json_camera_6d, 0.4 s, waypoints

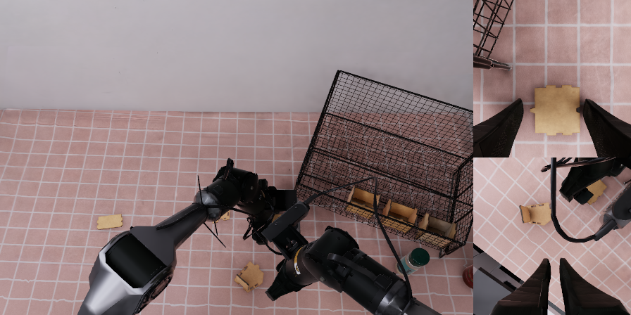R 98 211 775, -13 37 92, 76 -56 33, 12. L 81 146 968, 35 44 83, -4 89 -46, 68. Camera 939, 1 -47 -88
{"right": {"position": [0.098, 0.211, 0.775], "rotation": [-0.641, -0.739, 0.209, 0.757, -0.564, 0.330], "gripper": 0.012}, "left": {"position": [0.081, 0.146, 0.968], "rotation": [0.935, -0.129, -0.330, -0.037, 0.890, -0.455], "gripper": 0.068}}

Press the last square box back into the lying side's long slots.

{"right": {"position": [0.097, 0.211, 0.775], "rotation": [-0.638, -0.740, 0.212, 0.759, -0.559, 0.333], "gripper": 0.011}, "left": {"position": [0.080, 0.149, 0.971], "rotation": [0.933, -0.152, -0.327, -0.020, 0.883, -0.468], "gripper": 0.067}}
